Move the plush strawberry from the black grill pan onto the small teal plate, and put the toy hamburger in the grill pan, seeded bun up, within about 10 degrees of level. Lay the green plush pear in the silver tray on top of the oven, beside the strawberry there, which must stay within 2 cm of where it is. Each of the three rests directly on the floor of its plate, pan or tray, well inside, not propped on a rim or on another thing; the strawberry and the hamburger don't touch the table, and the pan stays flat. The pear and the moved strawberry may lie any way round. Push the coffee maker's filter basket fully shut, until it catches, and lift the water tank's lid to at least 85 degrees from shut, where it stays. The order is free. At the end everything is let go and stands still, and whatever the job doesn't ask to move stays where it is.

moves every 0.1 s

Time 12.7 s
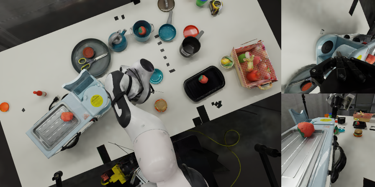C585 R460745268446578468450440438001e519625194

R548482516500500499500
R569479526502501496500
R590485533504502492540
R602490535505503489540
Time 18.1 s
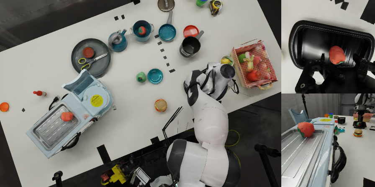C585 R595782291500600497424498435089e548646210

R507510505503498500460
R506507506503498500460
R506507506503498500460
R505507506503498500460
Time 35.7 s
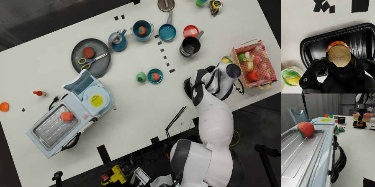C585 R601779293501600499404501473066e551646210

R496500497501499502524
R497500496500499501524
R497499496500499501516
R497499496500499500507
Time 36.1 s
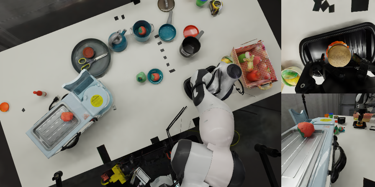C585 R601779293500600500404500474089e551646210

R497499496
R497499496
R497499496
R498499496
R498499496
R498499496
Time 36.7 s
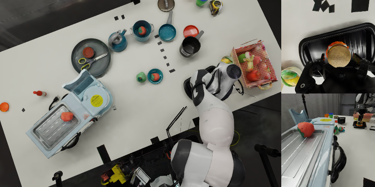C585 R601780292500600500404500473089e551646210

R498498497
R498497498
R498496499
R498497499
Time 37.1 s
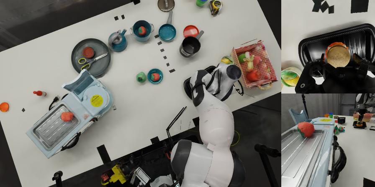C585 R600780292500600500404500473089e551645209

R499498500
hold
hold
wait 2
R501481500
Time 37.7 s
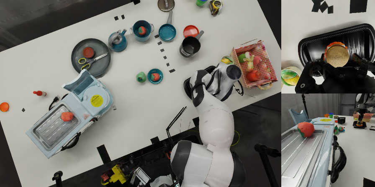C585 R600779292500600500404500473089e551644209

R501460500
R491437500500499500500
R480422498499497501500
R453436497498492500500
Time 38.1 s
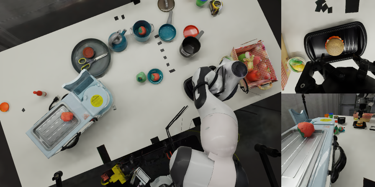C585 R597763295499600503404500471089e548637205

R431458496497488500500
R415481496497486499500
R409496497497485498500
R410501499497485498500
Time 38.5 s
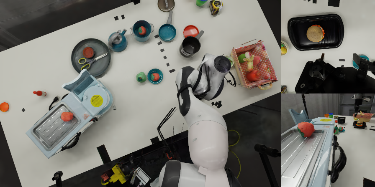C585 R571756296497600501410498456089e539629199

R415500501499485497500
R418498503499485497500
R419496505500485497500
R419496506500486497500
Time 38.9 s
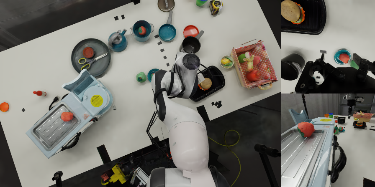C585 R543756297497600500420498441089e531627198

R419496508501486497500
R419498508501486497500
R419499510501485497500
R427503512501487497500
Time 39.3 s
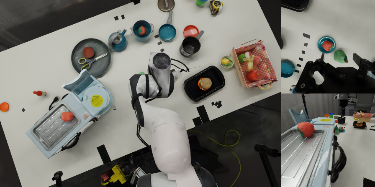C585 R515755297497600500431498428089e524627197

R435507515501488497500
R461509516500493497500
R484510515500497497500
R500508515
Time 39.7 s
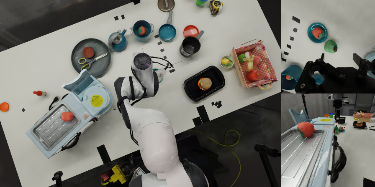C585 R500756298497600500438499422089e519629198

R507506514499502497500
R507504513500502497500
R507504512500502497500
R505503509
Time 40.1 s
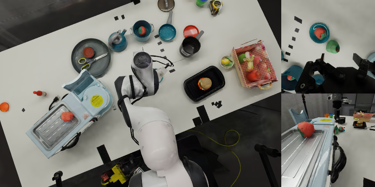C585 R502757300499600501437500422089e519630199

R503502506
R500501504
hold
hold
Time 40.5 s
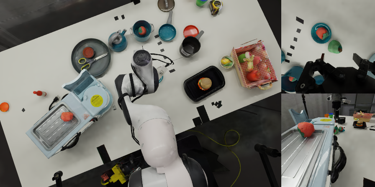C585 R502757302500600500437501423089e519631200

R499499498
R499499498
R499499498
R499499498
R500499498
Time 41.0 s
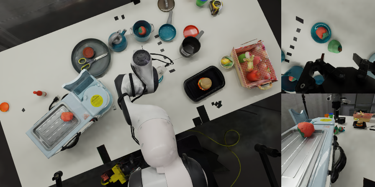C585 R502757302500600500437500423089e519632201

R500499498
R501499498
R501499498
R501514500
R501529501
R501544503
R500554506
R499554508
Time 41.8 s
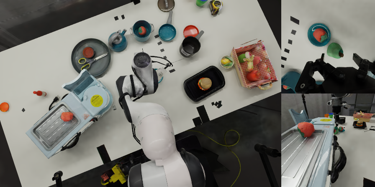C585 R503768300501600499436499423089e519636204

R498550510
R498540511
R498532512
R498520512
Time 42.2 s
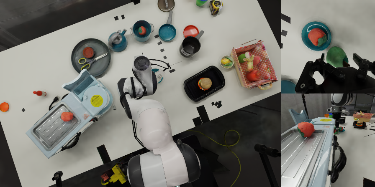C585 R503779300501600498437499423089e518642208

R498512511
R498506511502499501460
R498503510502499501460
R498503509502499501460
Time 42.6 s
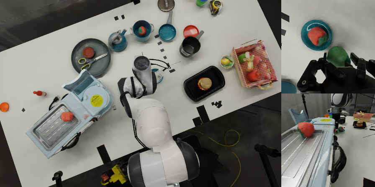C585 R502780301501600499436499423071e518643209

R499504507502499501460
R499504506501499501460
R499504504501499501460
R498490500501499501460
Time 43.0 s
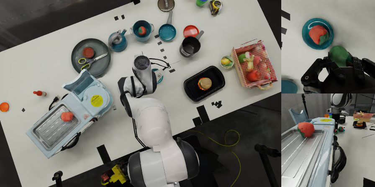C585 R502781302500600500437500423054e518644209

R496475495500500501460
R496456493500500500460
R496438491
R498428488
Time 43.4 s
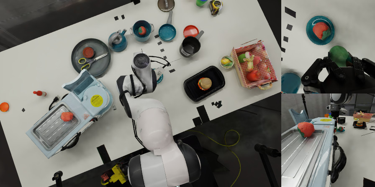C585 R501772305499600502437501422054e518641207

R500425485
R501445482
R502467480
R503485479497500499490
